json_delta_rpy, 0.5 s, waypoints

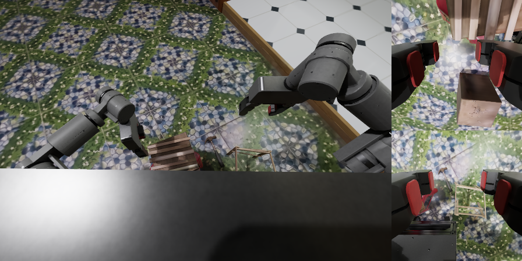R 560 -263 302, 28 0 -96, 0 -100 0, 106. L 493 279 51, 1 -1 -100, -98 -21 -1, 88. Base. Camera 137 -2 984, 43 0 -90, 1 -100 1

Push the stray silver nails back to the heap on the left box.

{"right": {"position": {"x": -0.1, "y": 0.1, "z": 0.1}}, "left": {"position": {"x": -60.4, "y": 77.1, "z": 2.2}, "rotation": {"roll": -2.2, "pitch": 2.0, "yaw": 9.5}, "grip": 0.99}, "base": {"forward": 0.0, "left": 0.0, "turn_left": -0.1}}
